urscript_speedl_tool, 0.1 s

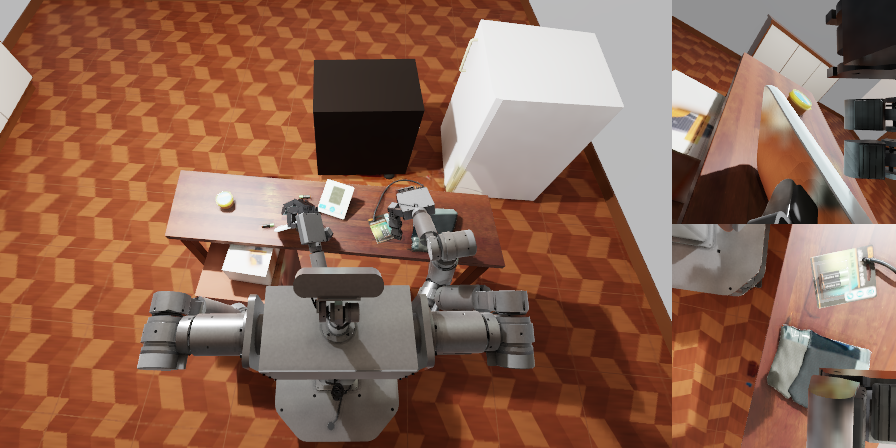R 233 1028 549, 0 97 -25, -46 -22 -86, 122, tips -60 -29 152, -101 -167 147, -77 -189 143, -6 -90 64. L -152 1134 604, -61 76 23, -47 -58 67, 33, tips -57 87 124, -60 125 120, -38 151 126, -11 105 32. Camera 1247, 0 89 46, 100 0 0

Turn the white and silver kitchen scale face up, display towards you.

speedl(in_tool([0.000, 0.000, 0.000, 0.00, 0.00, 0.00]), a=5) # right
rq_move(0) # right
set_thumb([0.000, 0.000, 0.000]) # right
set_index([0.000, 0.000, 0.000]) # right
set_middle([0.000, 0.000, 0.000]) # right
set_ring([0.000, 0.000, 0.000]) # right
speedl(in_tool([-0.003, 0.006, 0.000, 0.00, 0.00, 0.00]), a=5) # left
rq_move(187) # left
set_thumb([0.000, 0.000, 0.000]) # left
set_index([0.000, 0.000, 0.000]) # left
set_middle([0.000, 0.000, 0.000]) # left
set_ring([0.000, 0.000, 0.000]) # left
